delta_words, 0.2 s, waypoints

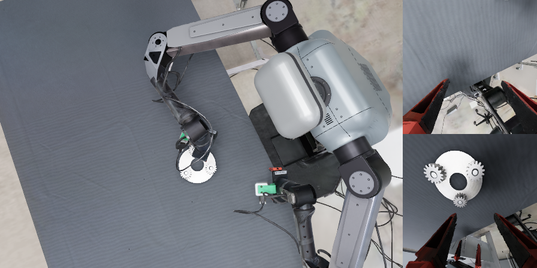R 34 1286 268, 18 98 -8, 38 0 93, 62. L 257 1331 164, -21 93 29, -6 -31 95, 90. Camera 1406, 0 97 25, 100 -1 0

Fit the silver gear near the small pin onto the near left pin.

done
